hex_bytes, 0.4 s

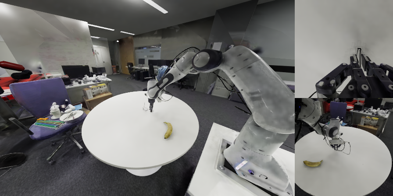R 43 537 781, 0 100 0, -16 0 -99, 16. Camera 571, 0 44 90, 100 0 0

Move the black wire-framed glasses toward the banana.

8018078048018087FCEE8
